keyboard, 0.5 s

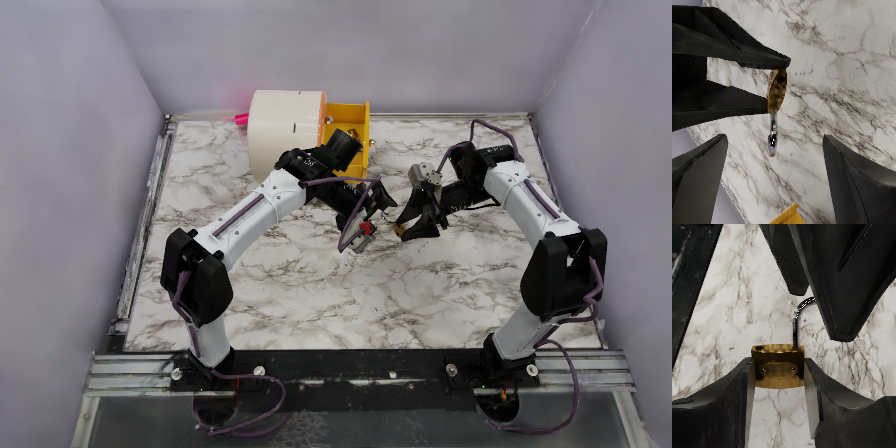R 147 764 419, -90 38 -22, -21 8 98, 37. L 98 741 431, 77 60 -22, -63 65 -43, 71. Camera 962, 0 87 49, 100 0 0

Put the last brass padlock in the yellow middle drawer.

R> x37 L> d1 f1 x42
